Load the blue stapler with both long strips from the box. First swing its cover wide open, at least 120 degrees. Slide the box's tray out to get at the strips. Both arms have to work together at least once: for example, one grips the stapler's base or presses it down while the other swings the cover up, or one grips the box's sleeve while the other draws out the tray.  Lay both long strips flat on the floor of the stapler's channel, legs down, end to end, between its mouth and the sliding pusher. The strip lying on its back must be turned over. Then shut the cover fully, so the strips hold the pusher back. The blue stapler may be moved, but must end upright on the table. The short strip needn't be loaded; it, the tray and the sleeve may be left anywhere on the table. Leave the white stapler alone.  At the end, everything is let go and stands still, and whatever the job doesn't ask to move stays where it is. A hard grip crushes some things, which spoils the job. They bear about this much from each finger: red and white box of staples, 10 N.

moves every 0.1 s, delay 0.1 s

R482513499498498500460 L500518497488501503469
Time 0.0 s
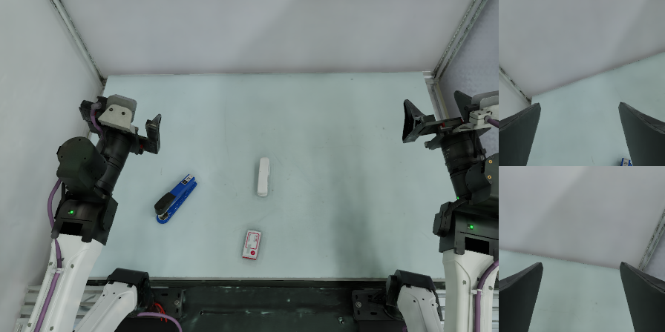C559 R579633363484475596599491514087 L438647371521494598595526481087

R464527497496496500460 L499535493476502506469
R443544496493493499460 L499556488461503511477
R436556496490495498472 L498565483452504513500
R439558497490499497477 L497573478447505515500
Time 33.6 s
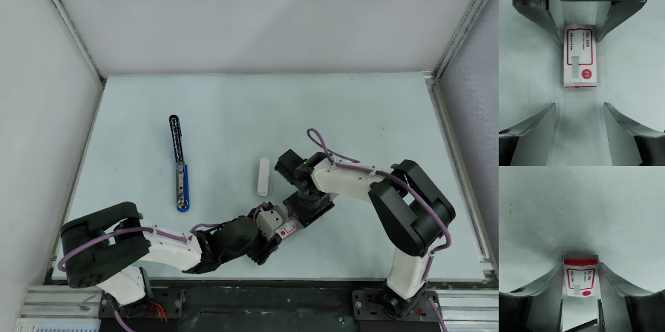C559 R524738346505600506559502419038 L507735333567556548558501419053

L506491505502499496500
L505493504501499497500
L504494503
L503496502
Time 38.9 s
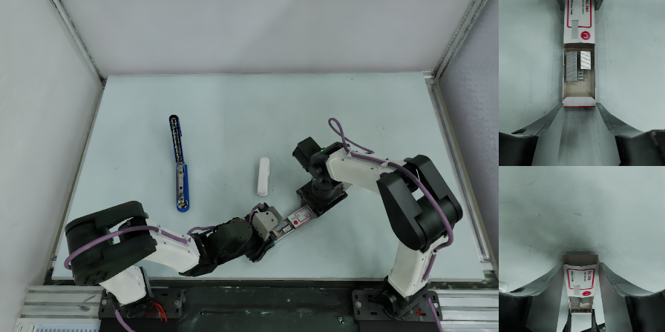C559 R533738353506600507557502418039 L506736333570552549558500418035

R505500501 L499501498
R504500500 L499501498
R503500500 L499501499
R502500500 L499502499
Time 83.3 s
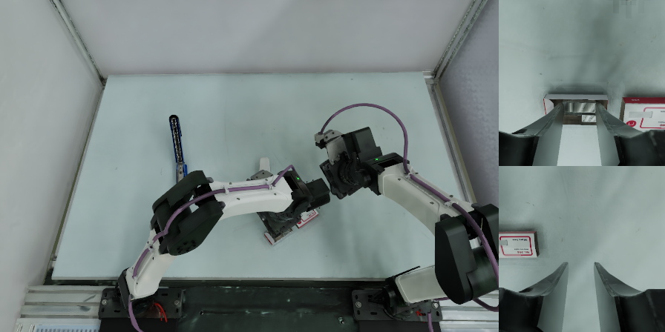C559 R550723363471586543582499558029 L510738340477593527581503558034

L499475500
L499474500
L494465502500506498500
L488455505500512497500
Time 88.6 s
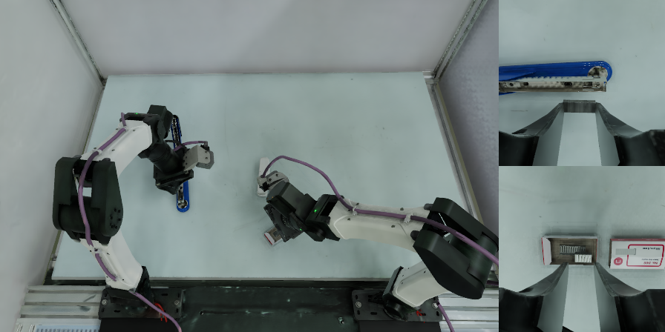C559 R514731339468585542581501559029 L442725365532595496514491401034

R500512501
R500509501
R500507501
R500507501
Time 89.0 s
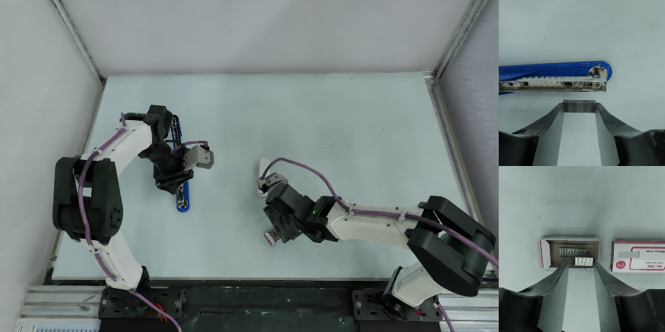C559 R514732339468585542581501559029 L442725365532595496514491401034

R501508500
R501507500
R501507500
R501504500
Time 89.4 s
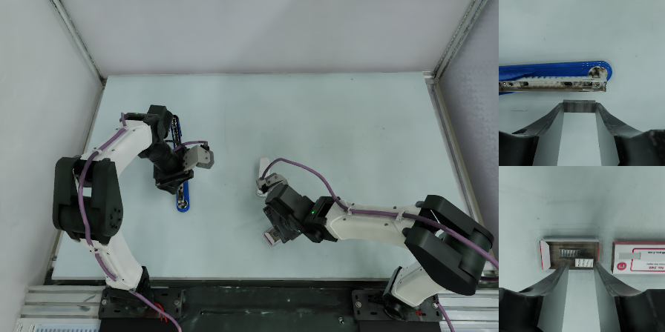C559 R514734339469585542581501558029 L442725365532595496514491401034

R500502501
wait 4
R500501500
R500503500
R500505500
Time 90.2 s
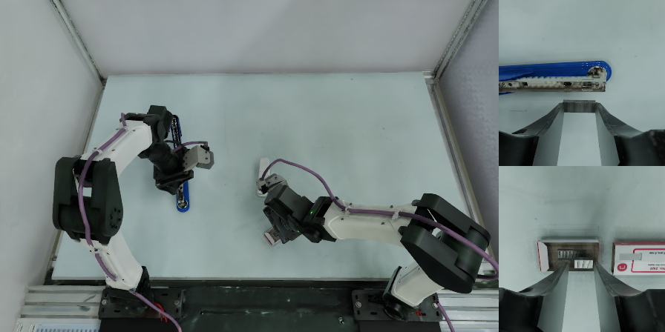C559 R514735339469586542582501558029 L442725365532595496514491401034

R501507500
R501507499
R500506500
R500503500
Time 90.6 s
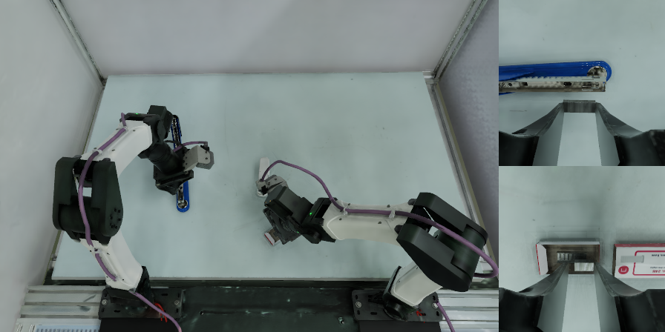C559 R514736339470586542582501558029 L442725365532595496514491401034

hold
hold
hold
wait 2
R501500499499500499489
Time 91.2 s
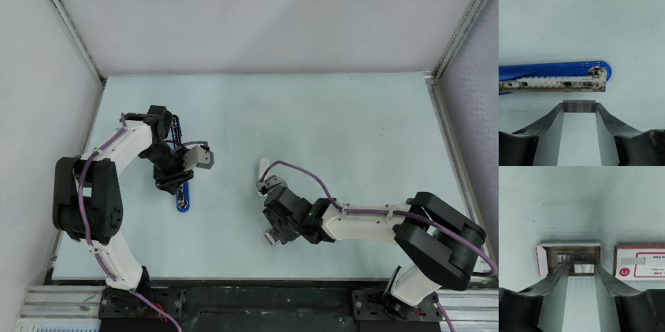C559 R514737339469586542582501558029 L442725365532595496514491401034

R500499499500500500489
R500499500500500500489
R500499500500500500495
R500496500
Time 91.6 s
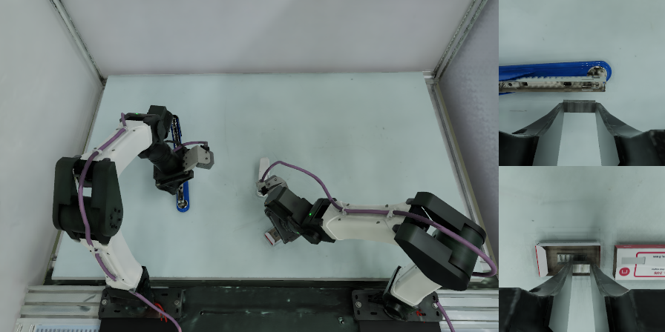C559 R514737339470586542582501558020 L442725365532595496514491401034

R500492499
R500488500500500500506
R500483500
R500477500
R497472501
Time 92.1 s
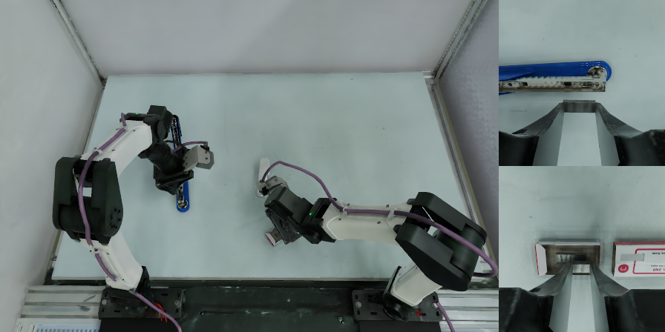C559 R515736338471587541582500558020 L442725365532595496514491401034

R496471503
R496473502
R499479499
R501482497
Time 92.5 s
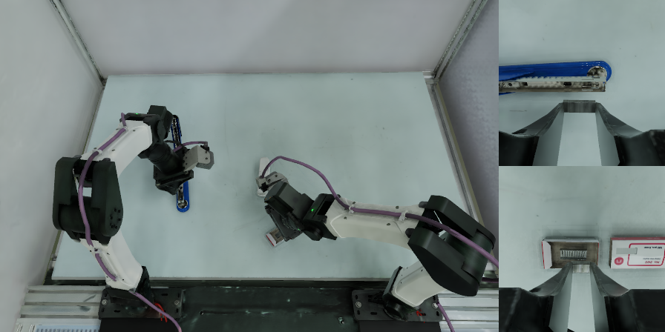C559 R515731338471586541582500558020 L442725365532595496514491401034

R505486491
R508489487
R510498484
R514508482
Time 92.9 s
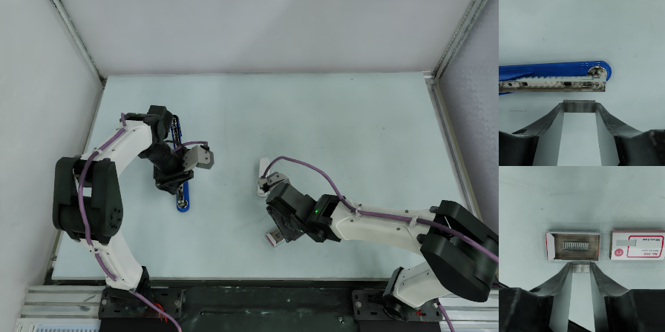C559 R516729336469586542581501558020 L442725365532595496514491401034

R512517486
R507518492
R500513499501501503500
R496510502502501503500
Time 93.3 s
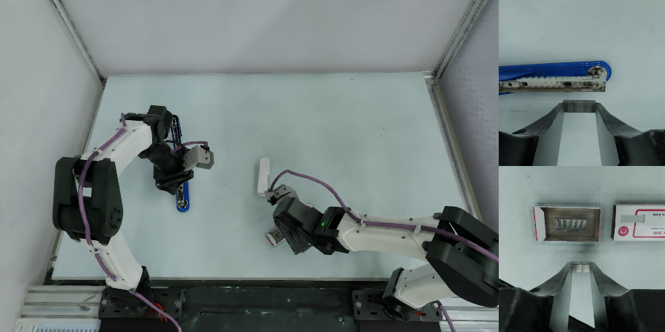C559 R521735330472587540581500558020 L442725365532595496514491401034

R494505504502501503500
R495504503
R497502502501500502514
R498501502501500501510
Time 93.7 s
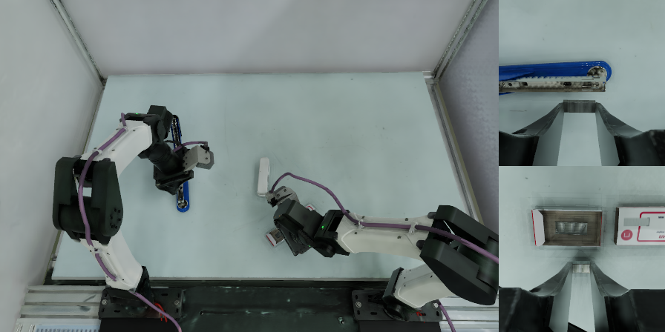C559 R520736331470586541582501558021 L442725365532595496514491401034

R499496501501500501508
R499491501
R499482501
R499473501
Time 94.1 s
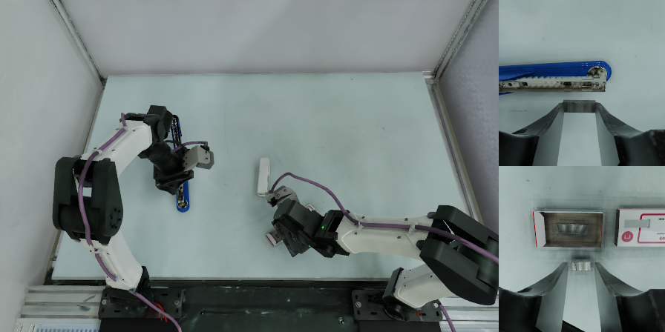C559 R520736331470586541582501558030 L442725365531595496514491401034

R496469504497512502489
R492470507493523503489
R493475508488539503492
R497481507483550502500
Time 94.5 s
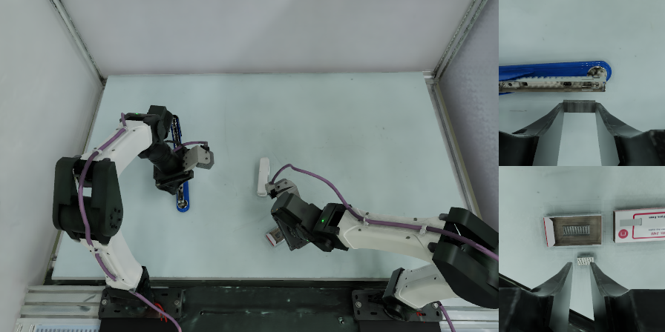C559 R517729332471586542587505549020 L442725365532595496514491401034

R501486507479558501500
R504487507478563501500
R505494506478565501500
R505501504477565500500
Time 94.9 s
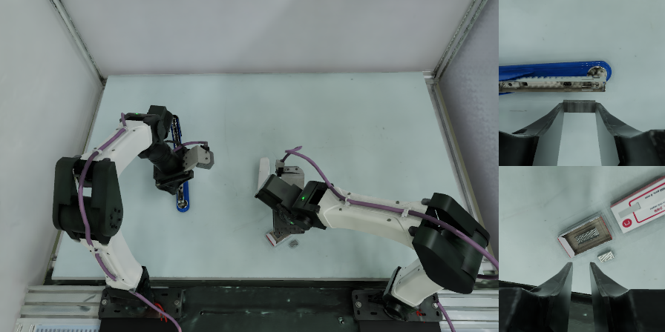C559 R513724336487592536599514500020 L442725365532595496514491401034

R504507501477563500500
R502509499477561501500
R501508497480553502500
R500507496482546503500
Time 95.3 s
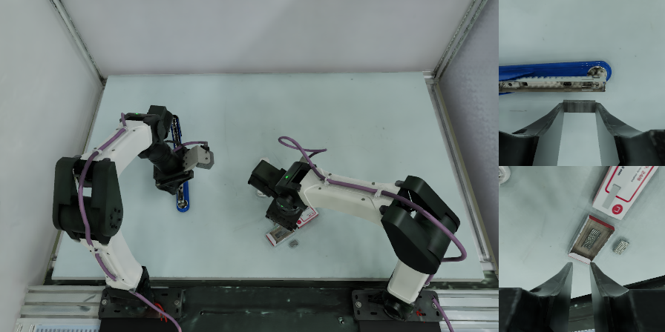C559 R512727339503598522582510444020 L442725365531595496514491401034

R501508495486532502500
R501510495489522501500
R501506495493513500500
R502503495494507500500
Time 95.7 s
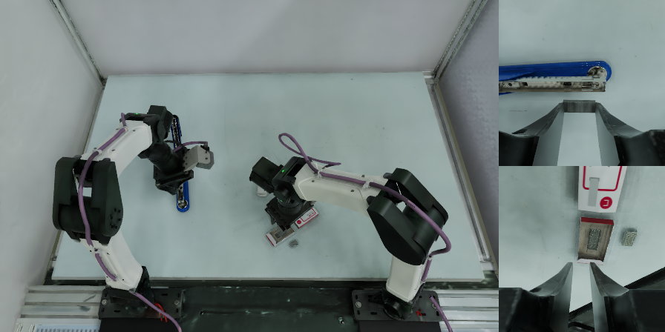C559 R511730340505599511561506421020 L442725365531595496514491401034

R503500496495504500500
R503499496496503500500
R503499496496502500500
R504499496496502500500
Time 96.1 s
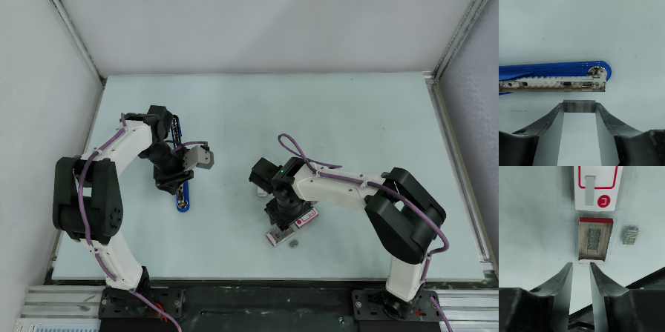C559 R511731340505599510558505419020 L442725365531595496514491401034

R504499496496502499500
R504500497497501499500
R503500497
R502500498
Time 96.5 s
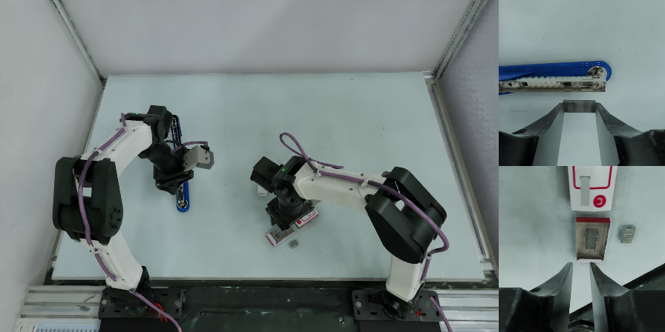C559 R511731339505600507557503418020 L442725365531595496514491401034

hold
hold
hold
hold
